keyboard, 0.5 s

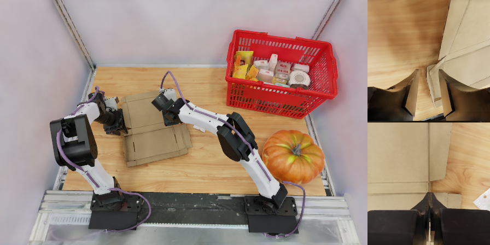R -72 904 532, -12 83 54, 98 0 22, 1. L -300 913 482, 28 92 27, 95 -31 8, 35. Camera 952, -1 87 50, 100 2 0

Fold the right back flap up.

R> x1 L> d15 r4 i1 x6
